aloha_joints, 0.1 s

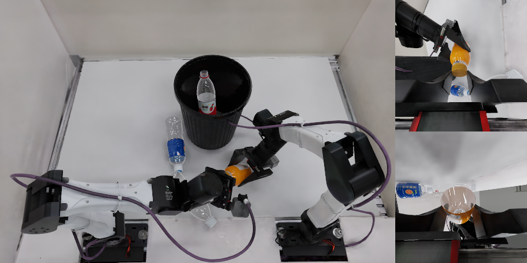R joints 25 95 56 -58 -41 80, 162 -77 91, -37 55 -75, -84 -54 2, 61. L joints -81 73 46 -12 -17 42, 130 -29 146, 41 -69 -59, -74 12 -66, 39. Camera -160 38 944, 50 1 -87, 0 -100 -1
[-1.409, 1.270, 0.805, -0.205, -0.302, 0.737, 0.44, 0.435, 1.650, 0.981, -1.017, -0.713, 1.398, 0.69]

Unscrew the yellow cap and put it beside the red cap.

[-1.323, 1.254, 0.832, -0.225, -0.226, 0.104, 0.00, 0.434, 1.651, 0.980, -1.016, -0.719, 1.385, 0.24]
